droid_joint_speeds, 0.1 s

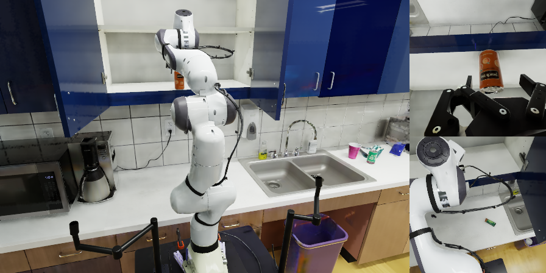R joints 1 -13 -2 -83 -2 108 -1, 571 -24 744, 64 -3 -77, 5 100 -1, 87. Camera -732 202 886, 90 -25 -36, -27 -96 0

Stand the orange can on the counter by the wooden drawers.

[-0.01, 0.20, 0.00, 0.06, 0.01, 0.14, -0.01, 0.00]
